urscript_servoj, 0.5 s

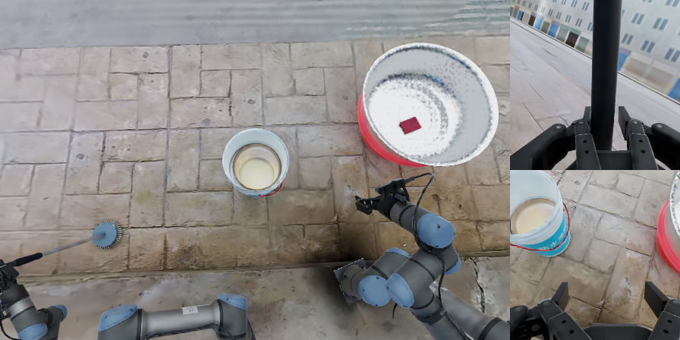R joints -72 -53 -113 -77 81 14, 372 -373 615, 48 -2 -88, 1 -100 2, 88. L joints -22 -155 -50 25 38 -27, 651 1025 480, 96 28 0, 25 -86 44, 35. Camera 399 51 1555, 21 -8 -97, -37 -93 0
servoj([-1.2607, -0.9284, -1.9638, -1.3387, 1.4126, 0.2452]) # right
rq_move(0) # right
servoj([-0.3767, -2.7068, -0.8685, 0.4344, 0.6662, -0.4782]) # left
rq_move(152) # left

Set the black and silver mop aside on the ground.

servoj([-0.3779, -2.7044, -0.8681, 0.4295, 0.6662, -0.4782]) # left
rq_move(0) # left
